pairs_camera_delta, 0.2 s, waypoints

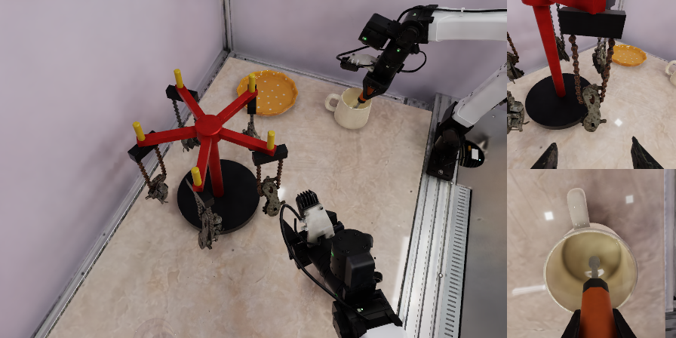R 329 -218 1065, -17 47 87, 49 -72 49, 24. L 88 95 743, -39 -54 74, 90 -39 19, 60. Camera 885, 0 -55 -83

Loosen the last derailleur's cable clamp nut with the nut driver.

R: position x=+5 y=+11 z=+6 rotation rx=-0.5 ry=+0.8 rz=-1.1 grip=-24 | L: position x=+0 y=+0 z=+0 rotation rx=+0.0 ry=-0.1 rz=+0.1 grip=-1
